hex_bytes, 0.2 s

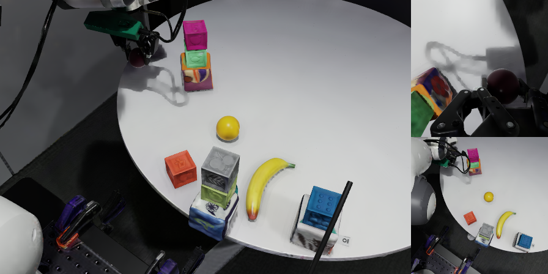R -181 677 843, 2 100 2, -93 1 37, 51. Camera 754, 0 77 64, 100 0 0

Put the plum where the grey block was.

8047FD803800808800E29
